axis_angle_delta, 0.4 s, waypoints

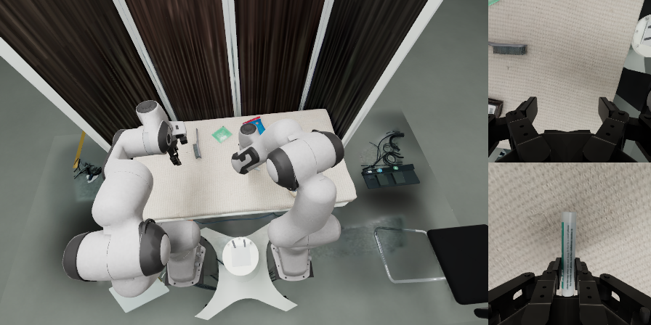R 419 -76 70, 0 -1 -100, -89 47 0, 15. L 366 248 291, -2 -4 -100, -97 -25 3, 71. Camera -180 -47 1235, 47 0 -89, -5 -100 -2

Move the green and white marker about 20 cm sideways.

right position: 0.8 -6.5 1.1; rotation: 0.03 0.04 1.00 5.6; gripper: 0.0
left position: 6.4 0.4 -4.5; rotation: -0.15 0.12 0.98 26.1; gripper: 5.8
